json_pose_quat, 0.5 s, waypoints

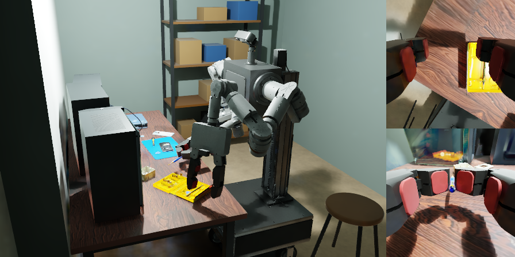R 430 63 77, 90 37 -22, 36 -93 -8, 2. L 439 438 79, 18 15 -97, 48 -87 -4, 106. Camera 935 1680 852, -32 -88 -34, -94 34 0
{"right": {"position": [0.430, 0.063, 0.077], "rotation": [0.146, -0.773, -0.116, -0.607], "gripper": 0.002}, "left": {"position": [0.439, 0.438, 0.079], "rotation": [0.050, -0.962, -0.246, -0.108], "gripper": 0.106}}

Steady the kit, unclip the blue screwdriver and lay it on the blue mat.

{"right": {"position": [0.425, -0.003, 0.078], "rotation": [0.103, -0.775, -0.083, -0.618], "gripper": 0.000}, "left": {"rotation": [0.050, -0.962, -0.247, -0.108]}}
